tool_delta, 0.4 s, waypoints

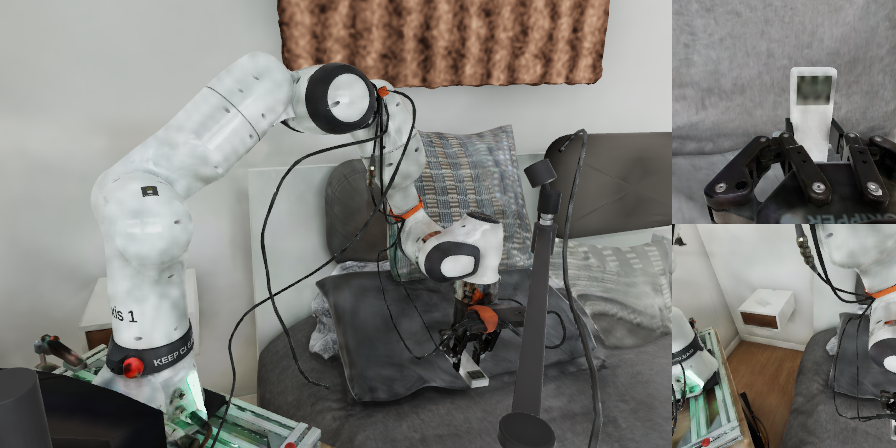R 289 643 904, 0 100 0, -97 0 -23, 42. Camera 830, 0 33 94, 100 0 0

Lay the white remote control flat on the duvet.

R539430610500500500460
